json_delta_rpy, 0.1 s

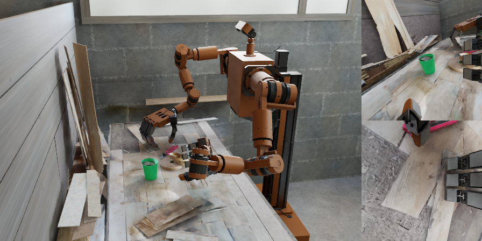R 461 -56 30, -32 -7 -95, -89 38 27, 63, tips -132 -47 136, -161 -116 127, -138 -144 121, -118 -174 116. L 410 438 110, 94 1 -35, 11 -95 29, 121, tips -132 37 143, -216 178 107, -191 209 105, -161 232 94. Camera 564 1836 851, -10 -93 -34, -99 11 0

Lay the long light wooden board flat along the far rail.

{"right": {"position": {"x": 4.3, "y": 2.4, "z": -0.5}, "rotation": {"roll": -0.4, "pitch": -0.4, "yaw": -0.6}}}
